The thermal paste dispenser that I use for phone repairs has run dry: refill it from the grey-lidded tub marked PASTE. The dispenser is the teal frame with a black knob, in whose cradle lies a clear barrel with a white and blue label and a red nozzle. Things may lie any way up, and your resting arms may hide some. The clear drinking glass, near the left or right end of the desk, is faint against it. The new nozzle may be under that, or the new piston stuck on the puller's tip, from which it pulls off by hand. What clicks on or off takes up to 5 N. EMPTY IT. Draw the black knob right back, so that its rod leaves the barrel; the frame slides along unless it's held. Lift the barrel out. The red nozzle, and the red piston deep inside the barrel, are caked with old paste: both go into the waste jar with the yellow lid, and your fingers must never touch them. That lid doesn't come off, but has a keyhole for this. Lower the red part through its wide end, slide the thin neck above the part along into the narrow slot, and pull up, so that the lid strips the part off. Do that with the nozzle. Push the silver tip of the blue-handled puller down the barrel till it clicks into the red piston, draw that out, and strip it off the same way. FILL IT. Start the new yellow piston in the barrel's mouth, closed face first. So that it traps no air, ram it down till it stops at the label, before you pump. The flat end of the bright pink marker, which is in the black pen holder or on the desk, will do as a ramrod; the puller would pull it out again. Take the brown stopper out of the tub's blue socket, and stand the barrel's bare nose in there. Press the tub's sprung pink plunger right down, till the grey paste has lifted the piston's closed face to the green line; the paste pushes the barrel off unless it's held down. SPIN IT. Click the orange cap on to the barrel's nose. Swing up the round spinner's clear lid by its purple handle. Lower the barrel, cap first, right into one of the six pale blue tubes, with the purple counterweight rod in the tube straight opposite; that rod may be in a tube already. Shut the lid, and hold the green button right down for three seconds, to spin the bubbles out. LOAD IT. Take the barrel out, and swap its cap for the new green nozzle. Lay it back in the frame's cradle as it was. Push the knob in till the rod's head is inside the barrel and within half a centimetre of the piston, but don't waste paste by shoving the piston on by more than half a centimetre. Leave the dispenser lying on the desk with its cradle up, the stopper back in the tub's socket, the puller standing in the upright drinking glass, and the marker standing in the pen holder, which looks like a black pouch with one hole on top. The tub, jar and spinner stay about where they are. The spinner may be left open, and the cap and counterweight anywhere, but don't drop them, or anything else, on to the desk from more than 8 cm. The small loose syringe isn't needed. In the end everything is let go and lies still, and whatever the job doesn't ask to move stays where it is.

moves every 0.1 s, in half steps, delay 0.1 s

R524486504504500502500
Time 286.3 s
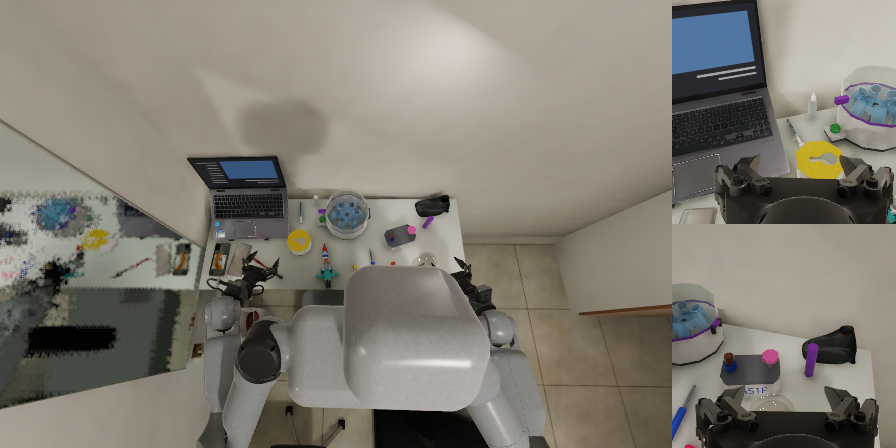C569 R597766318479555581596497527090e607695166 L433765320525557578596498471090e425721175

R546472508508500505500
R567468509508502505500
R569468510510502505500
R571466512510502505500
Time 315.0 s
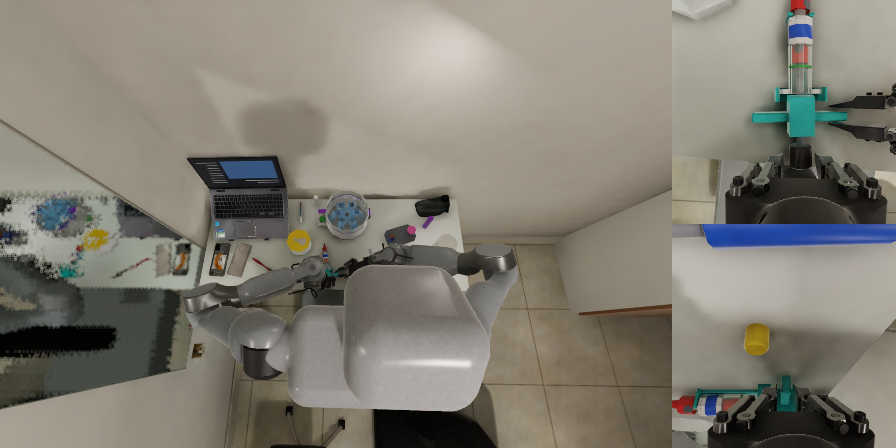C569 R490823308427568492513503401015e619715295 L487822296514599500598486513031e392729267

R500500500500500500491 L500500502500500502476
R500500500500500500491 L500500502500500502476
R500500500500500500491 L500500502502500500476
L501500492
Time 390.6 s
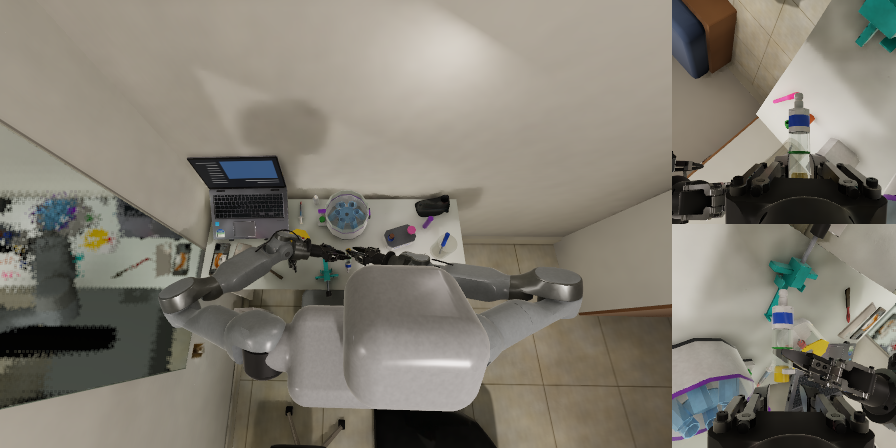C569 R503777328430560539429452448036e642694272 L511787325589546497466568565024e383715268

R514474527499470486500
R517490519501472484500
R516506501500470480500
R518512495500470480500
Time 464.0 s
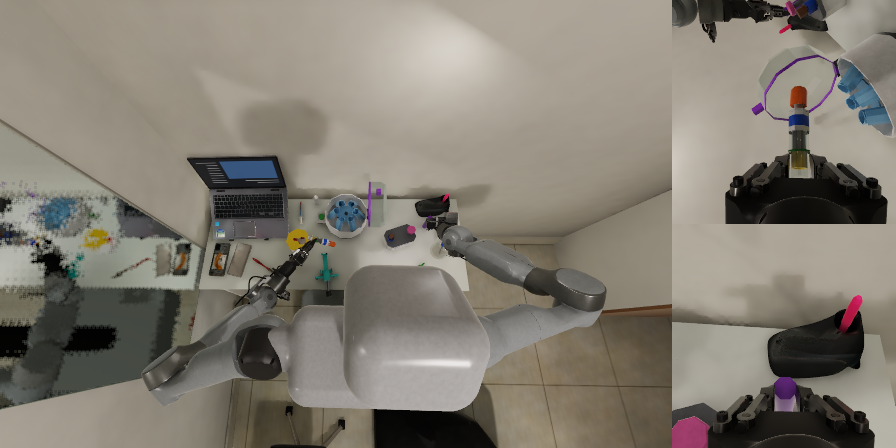C569 R602803373497578562600498508024e646685267 L474764340565501576460586533024e382715221

R502502498498500500477 L485482559505510535490
R502502498500500500477 L483486559503510536490
R502474498 L483484559503510536490
R500446498 L483482561505510537490
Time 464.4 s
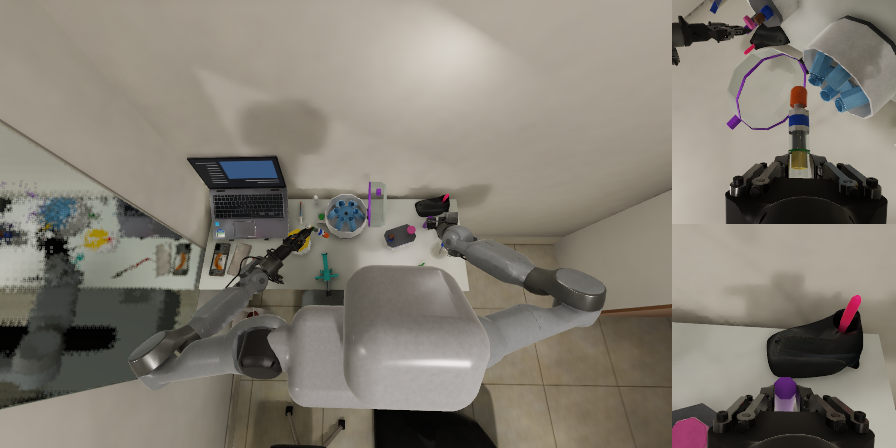C569 R602803373497578562600498508024e646685267 L472763350568516571444574537024e377709229

R496422502 L486484553504508530490
R494414502 L489486543502506526490
R490416495 L491492537502506524490
R496442502 L496490524503504514490
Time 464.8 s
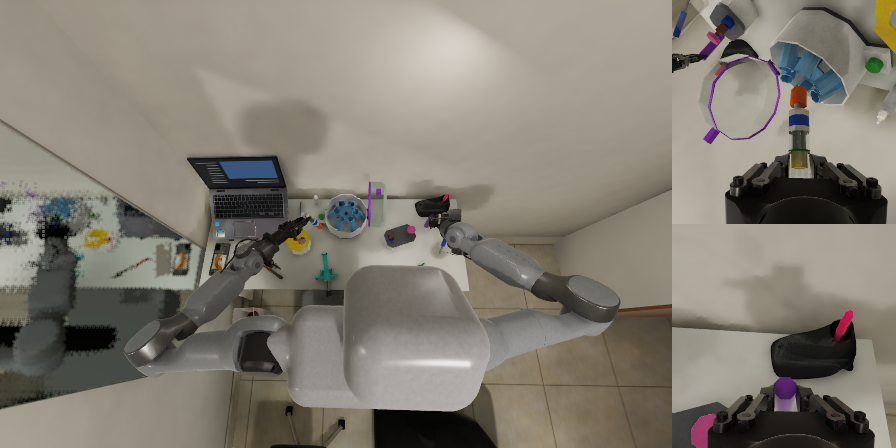C569 R601793370497579561600498508024e648682262 L469762361567531568431559541024e375706236

R483452491 L492492525501504514490
R468454471 L489500531500506520490
R455446464 L485490543504506522490
R470462478 L492494527501502514490
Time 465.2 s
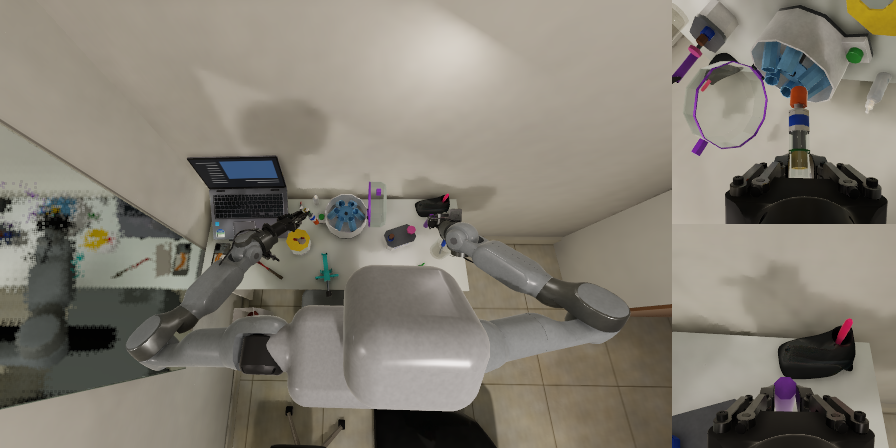C569 R596782366497579561600498508024e649680257 L467761367565541565425547545024e375707241

R468466479 L497494512
R460464471
R445458465
R464468479
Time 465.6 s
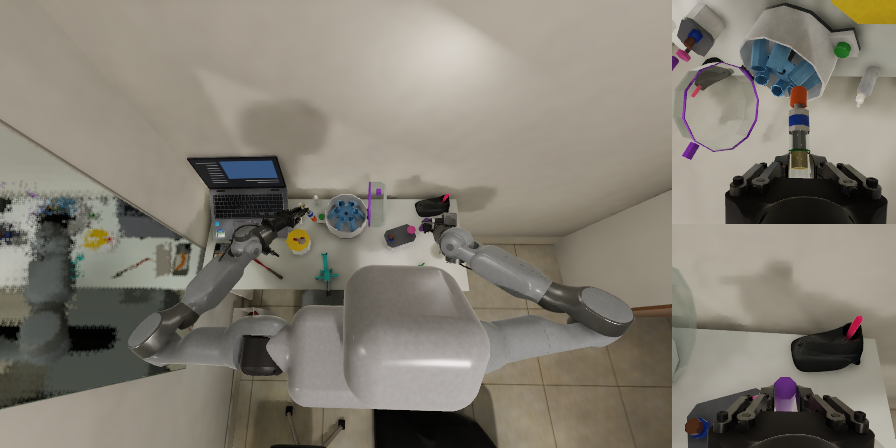C569 R590777360498579561600497507024e649679255 L466760370563543565423544546024e376708242

R457476485
R445478482
R424478474
R445484484
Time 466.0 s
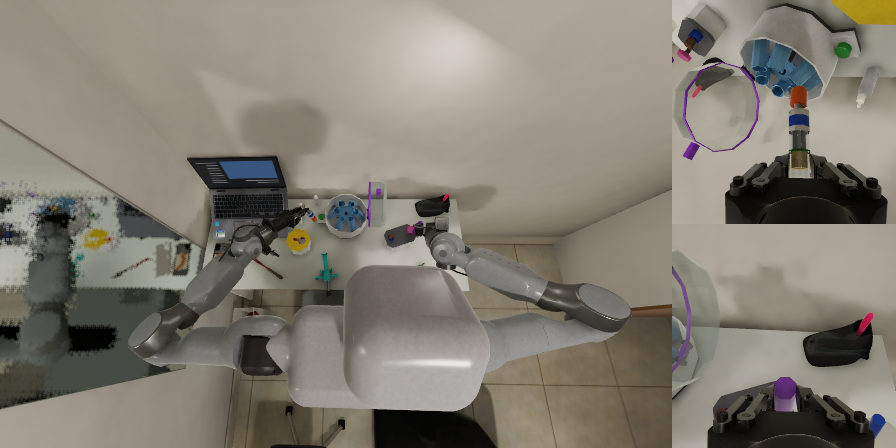C569 R582773355498579561600497506024e649680258 L466760369563543565423544546024e376708242

R445490488
R439492485
R420492478
R441494485
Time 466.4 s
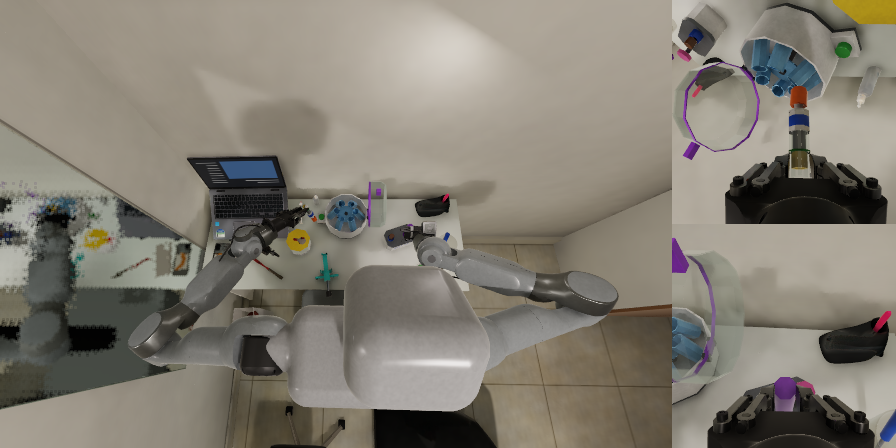C569 R571771351498579562600497506024e646681267 L467760369563543565423544546024e376708242

R439494489
R435494491
R415492487
R439494491
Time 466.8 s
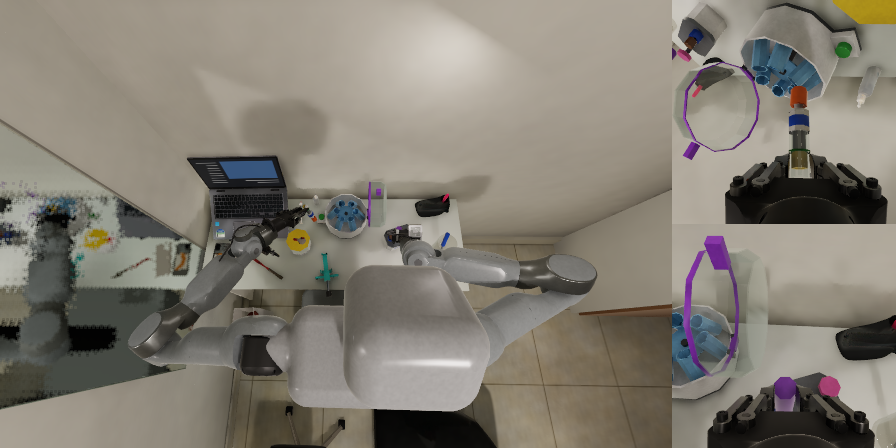C569 R560770348499579562600497506024e641684279 L467760369563543565423544546024e376708242

R438494497
R432494501
R416494501e429500591
R438496501e445486566
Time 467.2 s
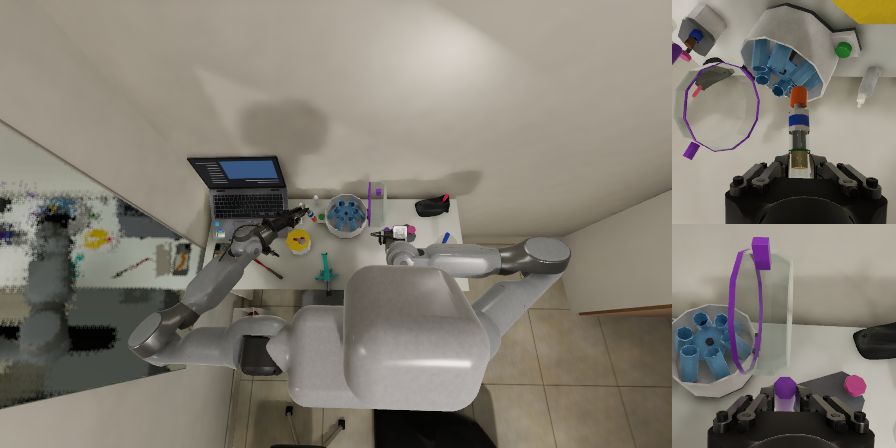C569 R546770347498579562600498506024e631687294 L467760369563543565423544546024e376708242

R441492507
R435492511
R419492512504498502490
R441494507e440472549
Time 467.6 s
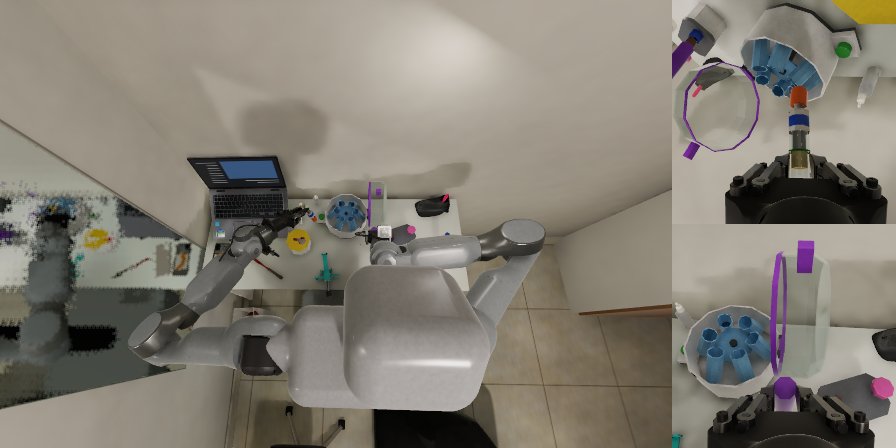C569 R534769348498578562600498507024e619686306 L467760369563543565423544546024e376708242

R450498522511498509490e457468535
R452492550523498512490
R454498547521500514490
R452504542519504516490
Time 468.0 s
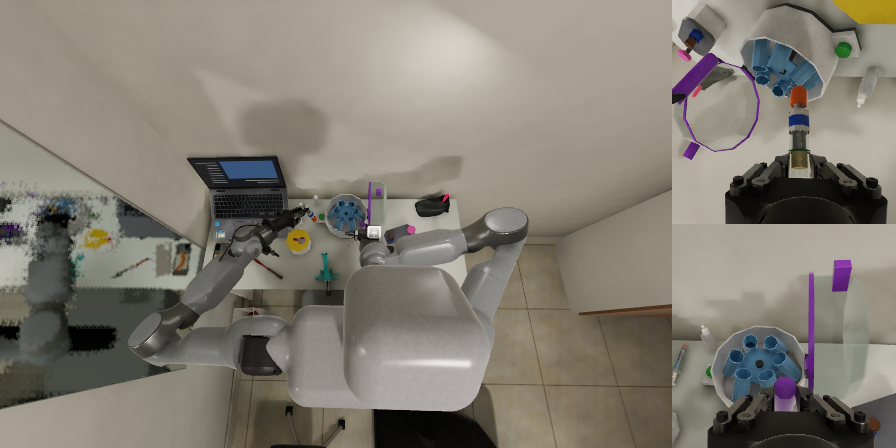C569 R523768354492571570600504507024e610684313 L467760369563543565423544546024e376708242

R452506548523506518490e456516523
R461508537517504513490e460508521
R467510539519510510490
R462506553525516514490
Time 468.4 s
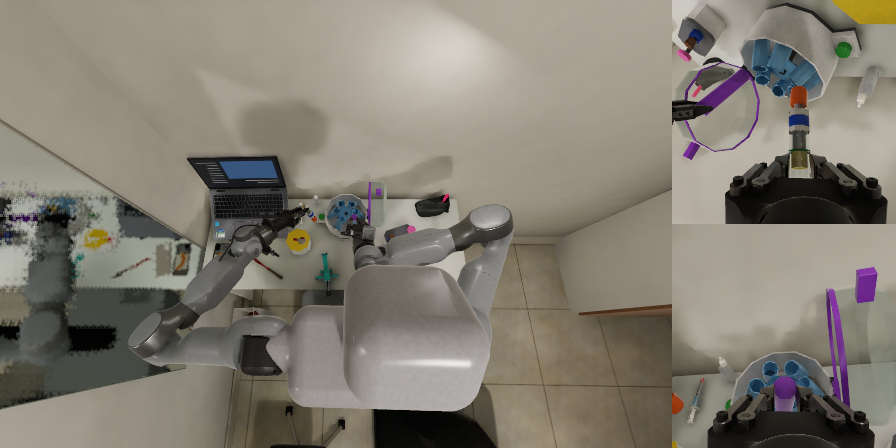C569 R515769362488561578599514505024e605687316 L467760369563543565423544546024e376708242

R470512528515508509490
R480516524514512505490e468568497
R487514535517520507490e463586491
R486524523511518507490
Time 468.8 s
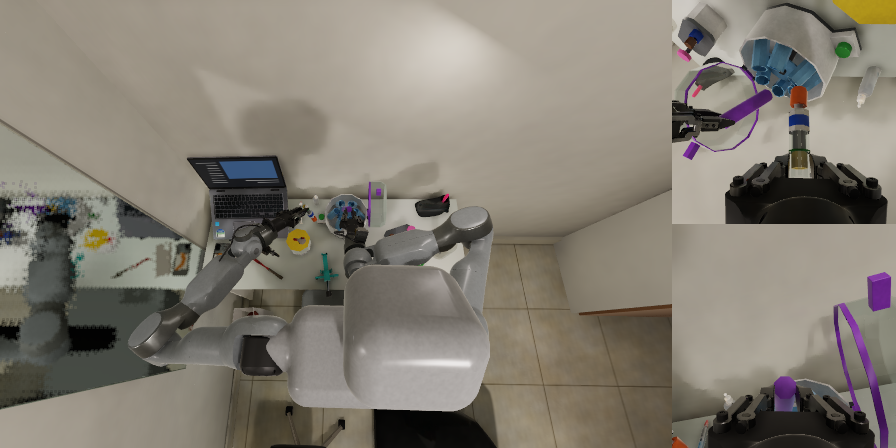C569 R510769373494545589598521496024e596697318 L467760369563543565423544546024e376708242

R489522515506512502490
R491518515506510500490e511668409
R495514514506510498490e519692385
R524546500496516504490e509638408
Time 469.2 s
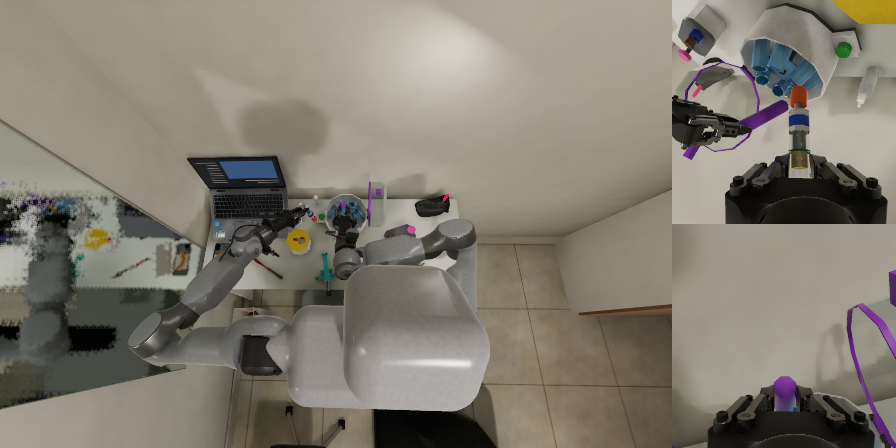C569 R505769377498537593597523493024e591713313 L467760369563543565423544546024e376708242

R522544498494512502490e497554460
R505512508502506500490
R499506510504506500490
R499508508502506500490
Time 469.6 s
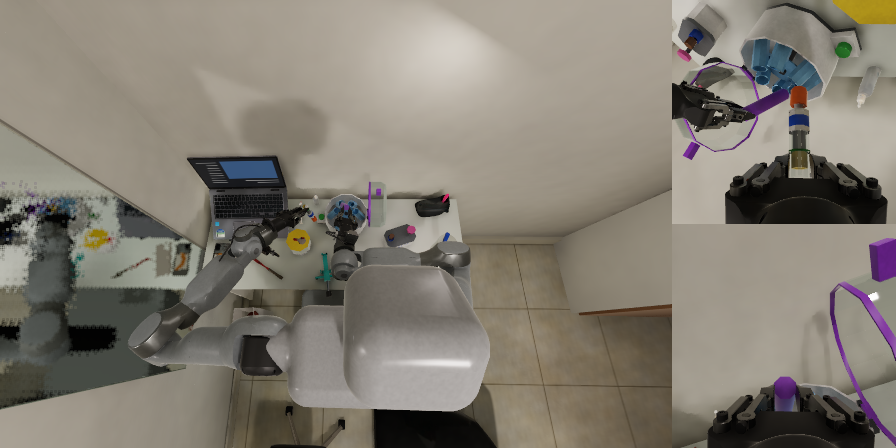C569 R509776377504538592596523486024e592730302 L467760369563543565423544546024e376708242

R498510506502504502490
R500504506
Re495522482
Re497520482
